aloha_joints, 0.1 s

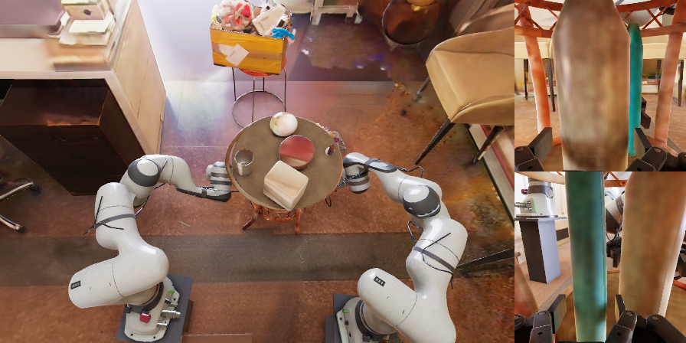R joints 146 -84 -139 -85 23 111 -138, 519 -134 307, -34 93 -16, 94 34 0, 58. L joints -155 -93 126 -88 -51 140 150, 571 -54 330, 3 -100 -4, -100 -3 0, 88. Camera -121 15 1568, 50 3 -86, 10 -99 2
[-2.705, -1.618, 2.203, -1.544, -0.883, 2.449, 2.611, 1.00, 2.541, -1.469, -2.417, -1.481, 0.400, 1.940, -2.402, 0.65]

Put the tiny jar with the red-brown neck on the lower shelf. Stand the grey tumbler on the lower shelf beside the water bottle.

[-2.653, -1.589, 2.227, -1.588, -0.873, 2.423, 2.613, 1.00, 2.537, -1.472, -2.425, -1.452, 0.398, 1.907, -2.401, 0.66]
